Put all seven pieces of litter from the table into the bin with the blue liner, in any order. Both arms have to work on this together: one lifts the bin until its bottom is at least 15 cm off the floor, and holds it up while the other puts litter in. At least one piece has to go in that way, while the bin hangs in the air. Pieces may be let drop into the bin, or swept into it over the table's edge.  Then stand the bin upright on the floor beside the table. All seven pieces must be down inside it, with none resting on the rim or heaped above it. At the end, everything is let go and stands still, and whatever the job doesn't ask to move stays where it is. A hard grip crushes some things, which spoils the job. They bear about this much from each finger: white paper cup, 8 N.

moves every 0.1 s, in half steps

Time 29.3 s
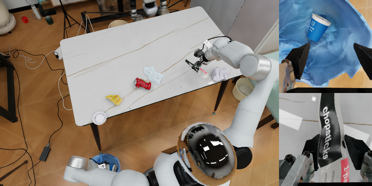C561 R596778453480594526579499562041e618654358 L432916301517598509526505404071e422752282

L521502437503490509500
L526502435501492509500
L522502440508490515500e489502450
L524502440505490510500e492504453
L523530468
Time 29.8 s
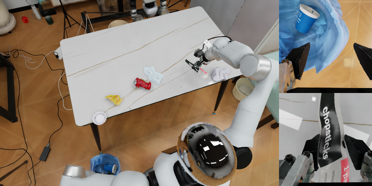C561 R596778453480594526579499562041e618654358 L437917286506599513533511406071e421753273

L507558511
L498552514
L489546501
L489550501
L498552506
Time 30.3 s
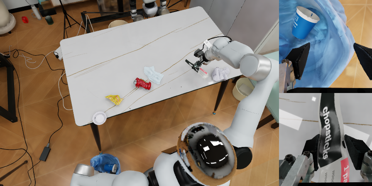C561 R596778453480594526579499562041e618654358 L439930289507599514533511406071e429764276

L492548506
L489536503
L491526501
L491514501
L494508500
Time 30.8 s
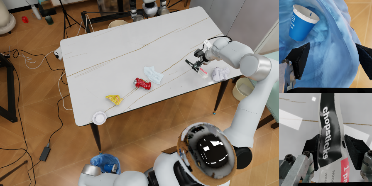C561 R596778453480594526579499562041e618654358 L438938290506599514533511406071e435772276

L496504499498500499460e501504490
L499502497498500499460e499502489
L494500498499500502460
L491500495499500502460
L495500496500500500471
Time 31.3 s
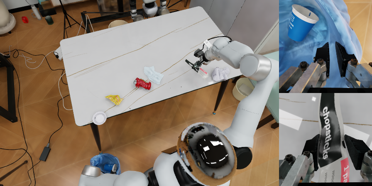C561 R596778453480594526579499562041e618654358 L438938290506599514533511406009e435772275

L496500499500500500486
hold
L503500497
L503500497
L503470497
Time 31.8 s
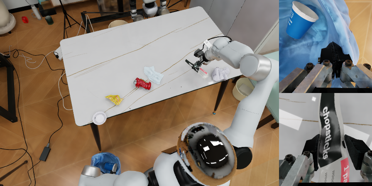C561 R596778453480594526579499562041e618654358 L438937290506599513533511406004e434770275

L501440496
L503408503
L509388511
L518428510
L521476507e487482483
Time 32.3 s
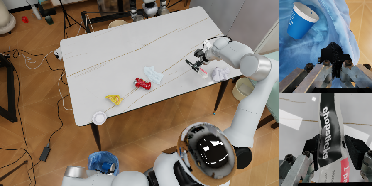C561 R596778453480594526579499562041e618654358 L437919289506599513533510406004e421754272

L513498504e499502489
L498498506
L494498506
L496500507
L496500505
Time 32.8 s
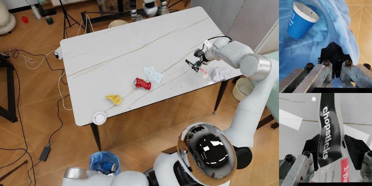C561 R596778453480594526579499562041e618654358 L438919289506599513533510406004e421754271

L497500503
hold
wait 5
L518480516500508500497
L534462532500514500497
L548452547501518498497
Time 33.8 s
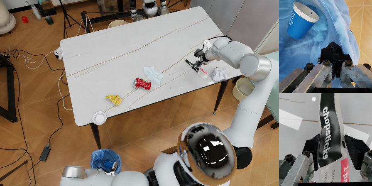C561 R596778453480594526579499562041e618654358 L441914294506599513527511404004e419750272

Re474494502 L537468529501512498497
Re468492502 L534468524501512498497
L536460526498516499497
L544450544500518500497
L535466535503512499497e493484502
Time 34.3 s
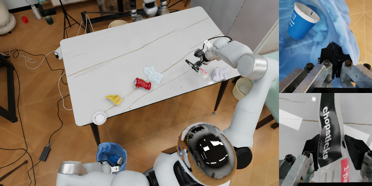C561 R596778453480594526579499562041e615653358 L449904303508599513514512402004e417744276

R477496482503492505490e484486491 L534468524501512498497e494486500
R456494460505482510490e496478480 L535462522498516499497
R445496444503478511490 L546452540501518498497
R464500457501486509490 L536466533501512498497
R461500458501486511490 L536468526500514500497
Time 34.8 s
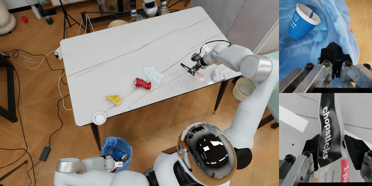C561 R586777444470592526570503572041e616649354 L456896309510599511503511401004e416739278

R452498453504482514490 L539460528497518501497
R443498443504480514490 L550450542501520498497
R461500458501486509490e528496486 L537464533503514499497e499488508
R463502458501486511490e534502486 L532466525500514500497e499490508
R456500454504484514490 L538460525498518499497
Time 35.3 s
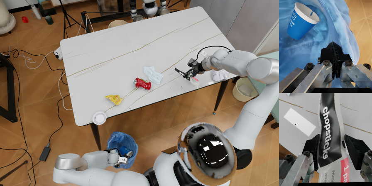C561 R576777434457587524558507581041e623649351 L465886316511599509488510401004e416735282

R448502441505482516490 L546450540501520498497
R464502457503488511490 L534464530503514499497
R466506455501488511490 L532466525500514500497
R457504450506484515490 L538460525497518501497
R453508438505482516490e542516493 L548448541503522499497
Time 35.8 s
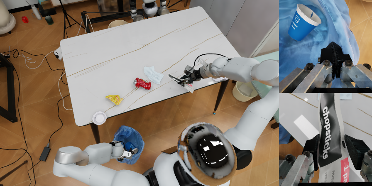C561 R566777423445581521546509588041e629649348 L472877323512599507476510403004e416731288

R468508456501488511490e533514496 L533464528503516499497
R468506458503490511490 L532466523500516500497
R459506451505486516490 L538458525498520499497
R457512433503484518490 L548446539501522498497e508484526
R473510455503490511490 L531464527502514501497e504492514
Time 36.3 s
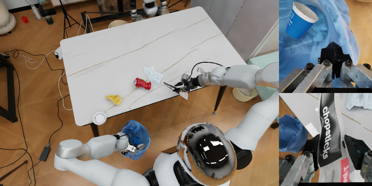C561 R556779411433572516533510594041e637654348 L481867331513599506461510409004e418726294

R473512455502490513490e528524505 L534464524502516501497
R465514446505486516490e535536507 L538456525500520500497
R461518434505486518490 L549446537501524498497
R471510455502490513490 L532464525500516500497
R475514454500490513490 L532464523500516500497
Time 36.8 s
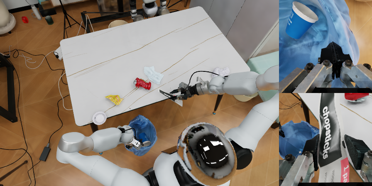C561 R547782398422561511521509597041e644662351 L490857337514599504447510416004e421721302

R469516448505488518490 L536456525500520500497
R465522434504488520490 L549446535503524499497
R477516455500492513490 L532464523502516501497e511490518
R477516455500492513490e534554507 L532464519500518500497e511492518
R471518448505490518490e546576507 L537456521498522499497
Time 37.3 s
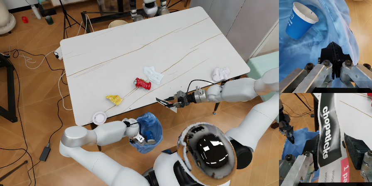C561 R540786386413549505510507599041e649673354 L498846343514599501433510427004e424717308

R473522443502490520490 L541452530502522501497
R471520442502490520490 L538452531502520501497
R471524440504490520490e529584509 L540450526500524500497
R484520459500494513490e540574492 L529466522502516501497
R489514475499496510490 L519474519502510501497
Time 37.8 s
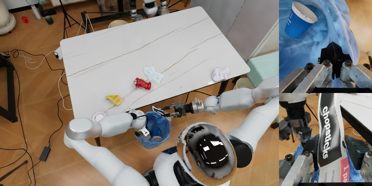C561 R534791373407536500502506600041e656690356 L507836349515599500422512439004e429712315

R482512471503494511490 L519474513499512502497
R490518472501496509490e513546498 L522474516500512500497
R494512481e526546483 L515484513500506500497e504500506
R499504496499500502528 L503494503e498506499
R497500495499498502528
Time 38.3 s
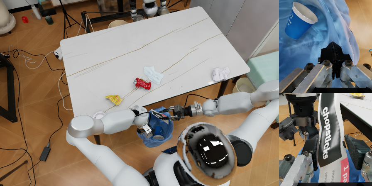C561 R531792369404529498499503600051e659699355 L510832352514599498418511443004e432711317

R499502496498498499525
R501504496498498499509
hold
hold
hold
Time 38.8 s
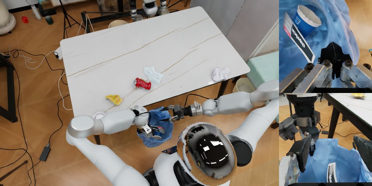C561 R531792369404529497498504600067e659699355 L510832352514599498418510443004e432711317

hold
R501476498
R501454498
R496458499e539506458
R497466497e537514459
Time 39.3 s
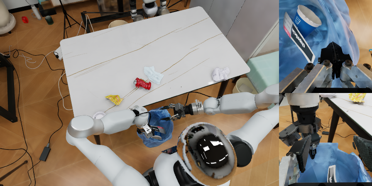C561 R531786369405530497498504600067e664698350 L510832352514599498418510443004e432711317

R499466497
R496462499
R497470497
R499478497
R499482497
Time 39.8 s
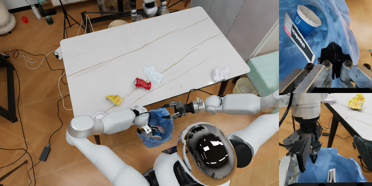C561 R531780369405530497498504600067e669700343 L510832351514599498418510443004e432711317

R499484497
R499484497
R499482497
R499486497
R499492497
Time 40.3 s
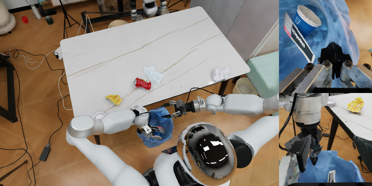C561 R531776369404529497498504600067e671700340 L510832351514599498418510443004e432711317

hold
hold
hold
R489494526497508495521
R477488556497516489521
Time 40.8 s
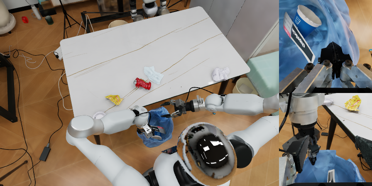C561 R530776372405532500502506600078e670699341 L510832351514599498418510443004e432711317

R471480568498516487515
R479484544499510491500
R481490546499510489500
R477492562498514487500
R470484572501516485500
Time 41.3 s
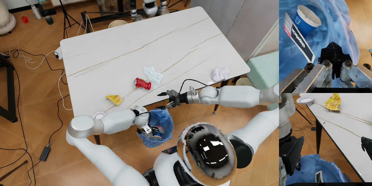C561 R524773386410543510515508599088e663692348 L510832351514599498418510443004e432711317

R481492551501510490500
R482494549501508490500
R479500565499512485500
R471496575500512481500
R481496553500508487500
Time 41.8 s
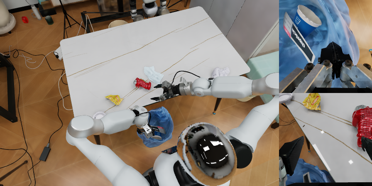C561 R518772400417554518525507597088e652683356 L510832351514599498418510443004e432711317

R483500553502506488500e462484525
R479510563500508481500e447480533
R472504573502508480500
R479500558502506486500
R486504548501504490500
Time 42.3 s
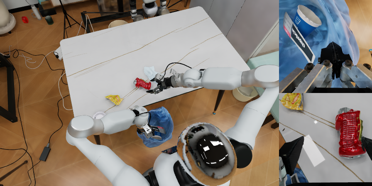C561 R513774413427565521530503595088e640678363 L510832351514599498418510443004e432711317

R488508544502504488500
R485506539501502490500
R487502534501502492500
R493504527500502494500
R493502523502502494500
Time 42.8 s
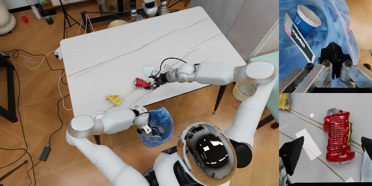C561 R510776420433570522532501595088e632675367 L510832351514599498418510443004e432711317

R494504519
R492502516501500496500
R494502517500500494500
R492500516
R493498515
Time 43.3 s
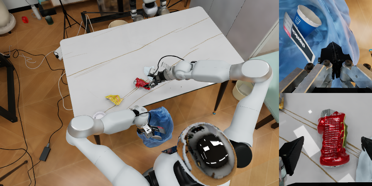C561 R509777423435573523532499595088e628674368 L510832351514599498418510443004e432711317

R498500508
hold
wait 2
R488526504501496498500
R480554510501492498500
R479562512501492498500
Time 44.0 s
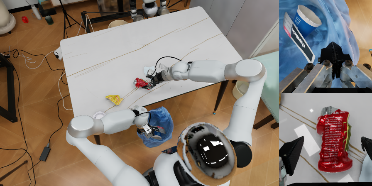C561 R507782424435573521529499596088e623677371 L510832351514599498418510443004e432711317

R485550514
R486544512
R489534507
R491524508
R494510506
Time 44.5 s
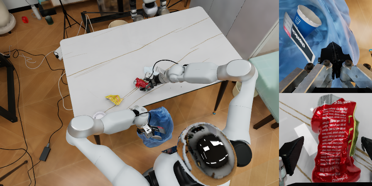C561 R503792426435574520528499596088e617682375 L510832351514599498418510443004e432711317

R496506505
R499502504502500501460
R499500504502500501460
R499500502500500500460
R499500502500500500460
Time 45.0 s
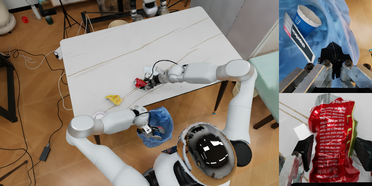C561 R503793427435574520528498596059e617683375 L510832351514599498418510443004e432711317

R499500502500500500460
R500500500500500500460
R500470500
R500440500
R497400501e533464477
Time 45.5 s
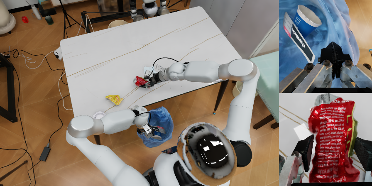C561 R503786427436574520528499596059e618680374 L510832351514599498418510443004e432711317

R498386499e536460474
R496424499
R496474499
R502506494
R501504496
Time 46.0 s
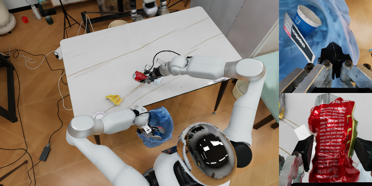C561 R503773427435573520528498596059e622675371 L510832351514599498418510443004e432711317

R501502498
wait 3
R511498472499500502490
R523496444499502504490
R526494428
R523498423499498504490
R524500426499500504490
